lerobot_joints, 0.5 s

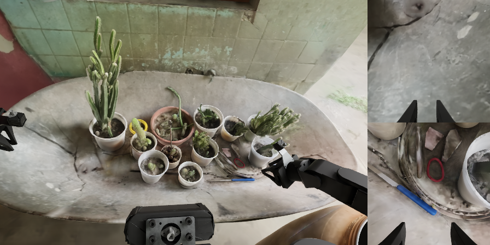R joints -62 92 90 -118 -75 2 29, 323 -367 131, 50 31 -81, 53 -85 1, 41. L joints 116 -71 -119 82 83 -79 -64, 368 416 251, 0 -18 -98, -100 -2 0, 17. Camera 46 8 720, 64 -12 -76, -9 -99 8
{"right_j1.pos": -61.7, "right_j2.pos": 91.5, "right_j3.pos": 89.6, "right_j4.pos": -118.5, "right_j5.pos": -75.2, "right_j6.pos": 2.2, "right_j7.pos": 29.3, "right_grip.pos": 41, "left_j1.pos": 115.9, "left_j2.pos": -71.1, "left_j3.pos": -118.6, "left_j4.pos": 81.8, "left_j5.pos": 83.5, "left_j6.pos": -79.4, "left_j7.pos": -64.3, "left_grip.pos": 17}

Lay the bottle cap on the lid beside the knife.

{"right_j1.pos": -66.1, "right_j2.pos": 80.2, "right_j3.pos": 82.1, "right_j4.pos": -63.6, "right_j5.pos": -51.9, "right_j6.pos": 75.1, "right_j7.pos": 11.0, "right_grip.pos": 42, "left_j1.pos": 115.9, "left_j2.pos": -71.1, "left_j3.pos": -118.6, "left_j4.pos": 81.8, "left_j5.pos": 83.5, "left_j6.pos": -79.4, "left_j7.pos": -64.3, "left_grip.pos": 18}
